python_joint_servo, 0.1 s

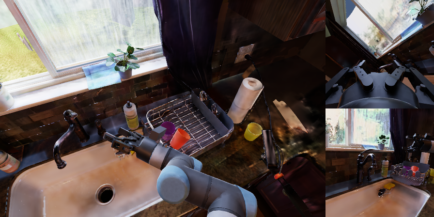R joints -226 -106 125 -61 5 -92, 504 22 348, 77 64 6, 48 -51 -72, 85. Camera 151 -1 861, 58 -26 -77, -41 -91 0
arm.servo_j([-3.949, -1.857, 2.188, -1.058, 0.088, -1.613])
arm.gripper.move(0.085)

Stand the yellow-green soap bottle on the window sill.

arm.servo_j([-3.987, -1.839, 2.221, -1.015, 0.242, -1.795])
